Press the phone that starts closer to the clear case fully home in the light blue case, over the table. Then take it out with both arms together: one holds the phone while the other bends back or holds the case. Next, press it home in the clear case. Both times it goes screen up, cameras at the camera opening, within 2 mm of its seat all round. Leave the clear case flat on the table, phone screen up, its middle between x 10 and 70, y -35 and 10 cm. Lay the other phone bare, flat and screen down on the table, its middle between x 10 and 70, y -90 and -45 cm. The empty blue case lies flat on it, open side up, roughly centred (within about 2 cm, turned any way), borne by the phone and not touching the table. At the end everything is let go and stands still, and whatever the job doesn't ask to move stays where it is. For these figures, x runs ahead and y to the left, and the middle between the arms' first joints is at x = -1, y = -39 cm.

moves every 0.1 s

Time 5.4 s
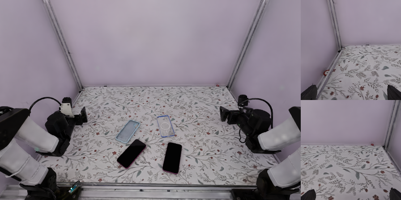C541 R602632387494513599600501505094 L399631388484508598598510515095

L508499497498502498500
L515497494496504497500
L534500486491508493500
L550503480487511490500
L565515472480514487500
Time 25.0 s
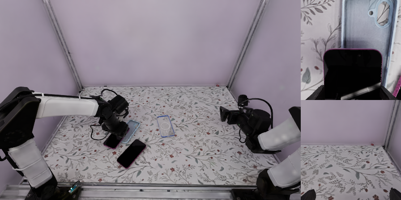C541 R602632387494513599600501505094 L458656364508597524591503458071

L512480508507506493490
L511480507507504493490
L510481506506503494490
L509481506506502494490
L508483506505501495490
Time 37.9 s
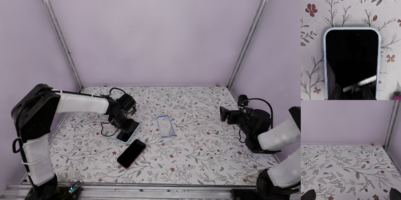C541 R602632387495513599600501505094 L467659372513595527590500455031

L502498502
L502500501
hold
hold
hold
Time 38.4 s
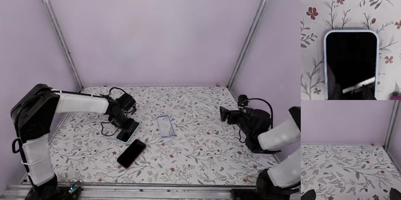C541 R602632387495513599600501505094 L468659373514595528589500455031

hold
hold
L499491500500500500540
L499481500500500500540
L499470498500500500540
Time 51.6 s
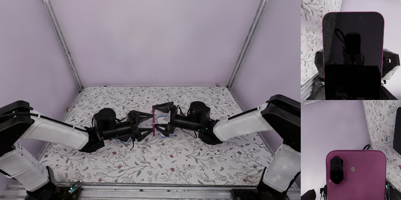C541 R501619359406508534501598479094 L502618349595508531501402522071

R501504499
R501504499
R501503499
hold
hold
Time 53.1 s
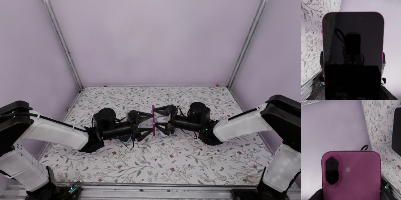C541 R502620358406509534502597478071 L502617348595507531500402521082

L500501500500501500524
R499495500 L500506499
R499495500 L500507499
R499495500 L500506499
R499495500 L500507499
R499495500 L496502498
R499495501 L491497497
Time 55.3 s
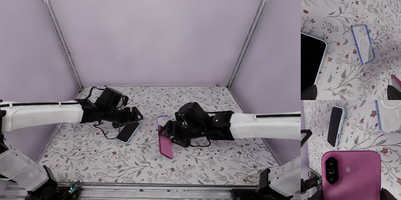C541 R514636341439573531577564500071 L480634366555573541584449480095

R518536487510486456490 L464542516497519550500
R519534487510484456490 L464539513495519547500
R520530488511483457490 L464537510493520544500
R519531490510483461490 L467530504493516536500
R520532491509484464490 L470524501493513530500
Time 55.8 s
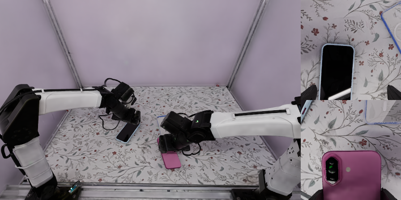C541 R517647335470591529594523524071 L473643374526591532591488460095

R519537495508489471490 L475517496494508521500
R516539498507492477490 L481512496494504515500
R512536502506496485490 L484509496495501511500
R510533504505498490490 L487508497496499509500
R509526504504500493490 L488508498496498508500
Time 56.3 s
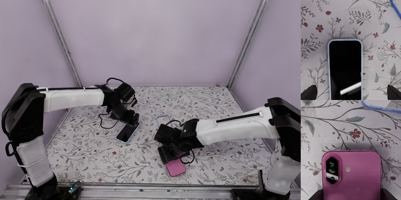C541 R519658333485594530594503535071 L470645373519594529589496454095

R508520503503501495490 L489508498496498507500
R506514503503501496490 L490508498496498506500
R506511503503502496490 L491505497497499504500
R508510502503502495490 L494503497498499503500
R509510502503502495490 L498500498
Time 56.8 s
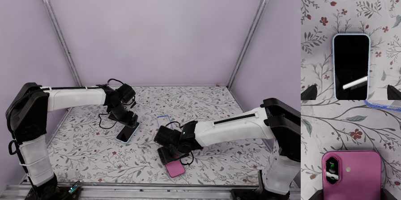C541 R519660334485594531593504535071 L467647373513596526590500455095

R509510502503502495490
R509510502502502495490 L502499500
R509510501502502495490 L502500500
R506507500501501496490 L502500500
R504503499
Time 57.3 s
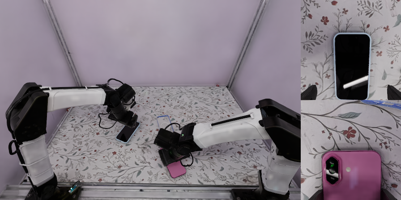C541 R521663334489594533594499535071 L467647373512596526590500456095

hold
hold
hold
hold
R501499500499501500524 L505513509
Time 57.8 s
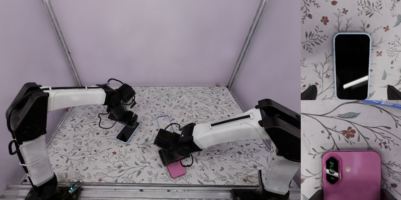C541 R521663334489594533594498535071 L467647373512596526590500456095

R501498500499500500524 L509527518
R501486500500500500522 L511539522
R501473499 L510544522
R500467500 L507532516502500497500
R496462501 L505522511503501497500
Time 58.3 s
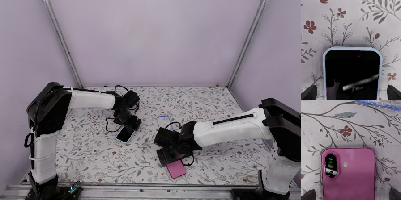C541 R522659334491594533594497534094 L470661379511596525590501457095

R494460503501497503500 L502511505503501497500
R495460503502493503500 L499509500
R491463507505484504500 L497509497
R486464510508476506500 L496508496
R480470514512468507500 L495508496
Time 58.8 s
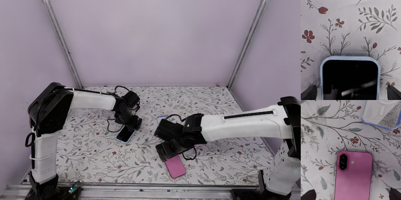C541 R519648335484592536589498546094 L472662380514595527590500457095

R475476517515464508500 L495507495
R474482518517463508500 L497504497
R473484516518463508500
R474484514516469508500
R475482512513475508500
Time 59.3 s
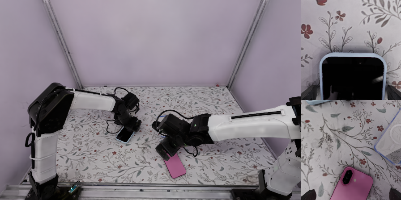C541 R514646340467585541567491574094 L470664379513596527590500456095

R480482508509483508500
R485484505506488507500
R490487503503492506500
R492489502502495506500
R493489502501496506500
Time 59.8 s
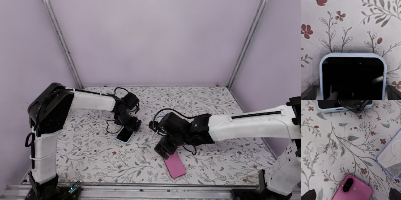C541 R511644341461582542560488579094 L470664379513596527590500456095

R494489502501497506500
R495490502501497505500
R496493501501498503500
R497498500
R499501499
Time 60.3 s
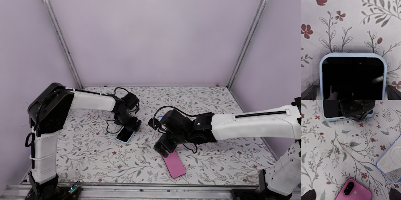C541 R509641342455579542558490581094 L470664379513596527590500456095

R500502499
R500502500
R500502500
R500502500
R500502500
R500502500
R500502500
R501502500
R501502500
L500499500500500500460
L500498500500500500460
R501502500 L500498500500500500460
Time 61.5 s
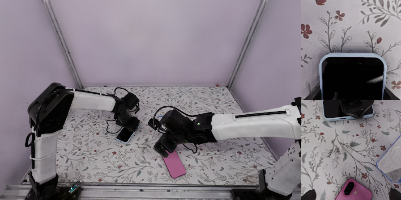C541 R509641342455579542558490581094 L471664379513596526590500456075

L500498500500500500460
L500498500500500500460
L500498500500500500460
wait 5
L500498500
hold
hold
hold
R497499502502497501460 L500493501
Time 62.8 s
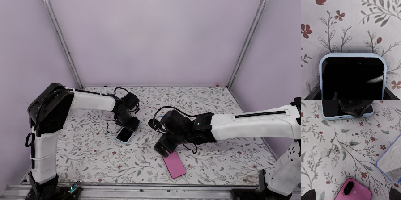C541 R510641342456580542558489581087 L471664379513596526590500456075

R495497504505494501460 L501488501
R489495508512486502460 L501476501
R483492511519479504460 L502464502
R478490515526473504460 L502453508502496498490
R474485518531469505468 L504445514504491497490
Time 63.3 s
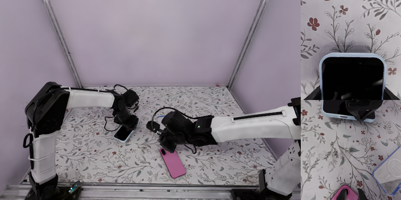C541 R507642345449574545543476587008 L469657378510597523590501456075

R468479519536468506486 L500448521504481497490
R466477519539468506500 L494456523503472498490
R466477518542469505500 L488467525502465500490
R467475518544471505500 L485476526501461501490
R468472518546473505500 L486490522500466502490
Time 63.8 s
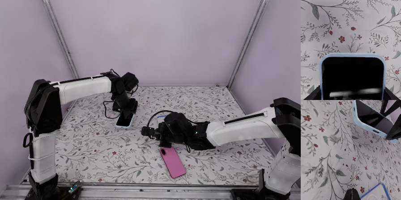C541 R499640352433554551514441580000 L468639386506596529599498485075

R468470517547475505500 L488501517499472503490
R469467516549477505500 L491507510499481504490
R470466515550480505500 L495507508500488503490
R472466514551482504500 L499505508502493502490
R473465514551485504500 L500505509502495501490
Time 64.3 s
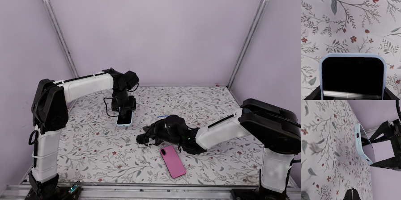C541 R489638358421529554496410543000 L465639387499597525600500503075

R470463516546488505500 L502504510503496501490
R465459518542490506500 L502504511503497501490
R465456517533492508500 L502504510503498501490
R470460514524494508500 L502503507
R482468507515495507500 L502501505
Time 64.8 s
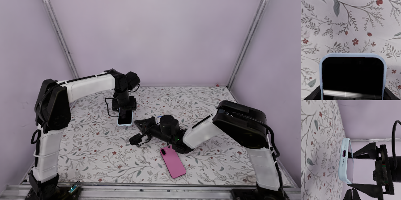C541 R479634365416510554493401508000 L465640388496596526600502506075

R490475503510496506500 L503499504
R495480500507497505500 L503498503
R496481500506497505500 L502499502
R496482500505497505500
R496482500505497505500
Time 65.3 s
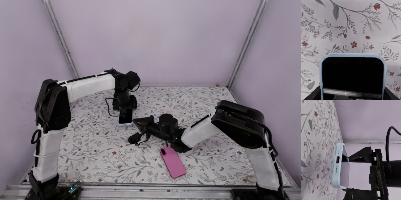C541 R477632366416507553494400503000 L466640390497596528600501506075

R497484500504498505500
R498489500503499504500
R499494499
hold
hold
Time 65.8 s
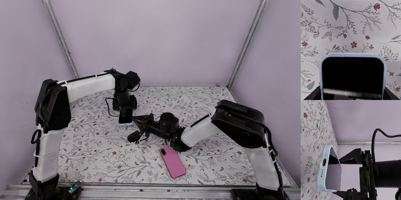C541 R477628366415501552499400500000 L466640390497596528600501506075

hold
R500502500
R500502500
hold
R500502500
hold
R500502500
hold
R499506500
R498509500
R497510499
R497508499
R497504499
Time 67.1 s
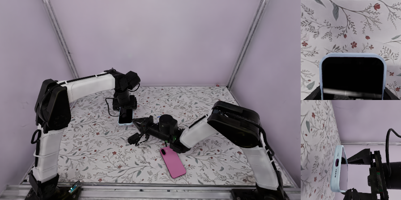C541 R476633366415504552496400501000 L466640390497596528600501506075

R498500500502499503500
R498499500502499503500
R498499500502499502500
R498497499
R498496499
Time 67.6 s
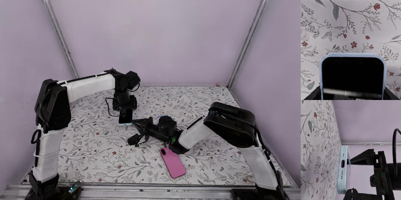C541 R476635366415503552497400501000 L466640390497596528600501506075

R499495499
R499496499
R499496499
R499496498
R499496499
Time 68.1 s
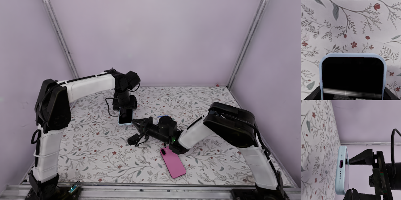C541 R476634366415502552498400500000 L466640390497596528600501506075

R500497499
hold
hold
hold
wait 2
R500501500500500500540
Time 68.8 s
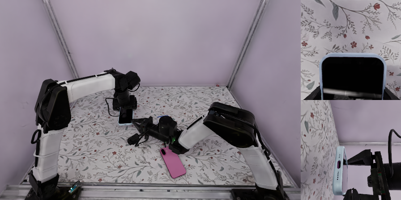C541 R476634366414501552498400499004 L466640390497596528600501506075

R500501500500500500540
R500500500500500500540
R500504500499500499516
R500505500499500498512 L501498498
R500506500 L501498498
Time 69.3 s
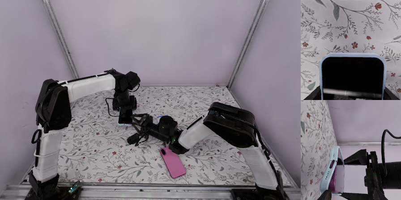C541 R476632366414499552500400498053 L465640390497596528600502506075

R500506500 L501498499
R500506500
R501506500
R501505500 L500498499
R501504500 L500498499
R500503500
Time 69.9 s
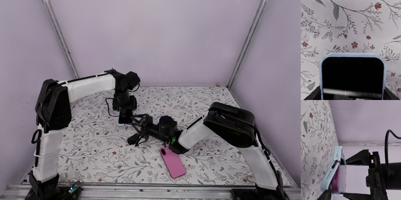C541 R476634366414501551499400499054 L466640390497596528600502506075

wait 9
L503499498
L505499496500501500490
L505499497
L507498496501502500490
L510498494
L511498494501503499490
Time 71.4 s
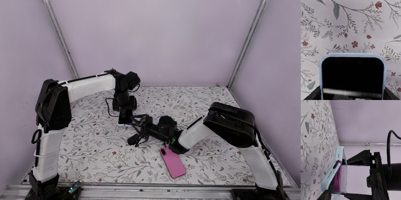C541 R475634366414501551498400499054 L466640389496596528600502506075

L513498492500504499490
L513498492500504499490
L512497493501503499490
L510497495501503499490
L508497497
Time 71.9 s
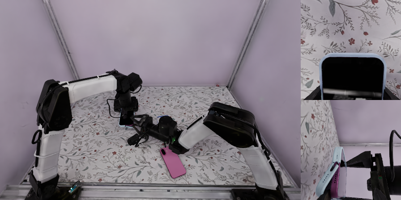C541 R475634366414501551498400499054 L467641388496596528600503504075

L507497498
L507497498
L507497498
L506497498
L505497499
L503497500
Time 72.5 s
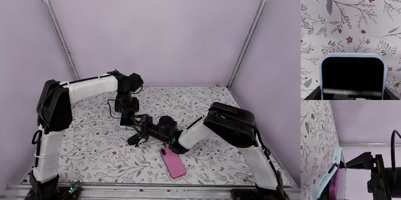C541 R475634366414501551498400499054 L469641387497596528600503503075

L501497501
L501497502
L501497502
L501497502
L501498502
L501498502
L501498502
L501499501
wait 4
R500502500500500501495
R500504500500500500495
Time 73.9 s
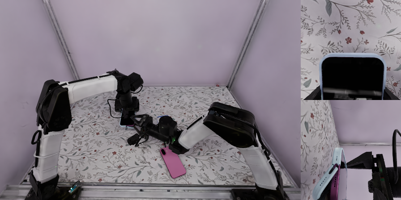C541 R476634366414501551498400499051 L469640387498596528600502503075

R500505499500500500494
R500507499500500500494
R500508500500500500494
R500508500500500500494
R500508499499500500494
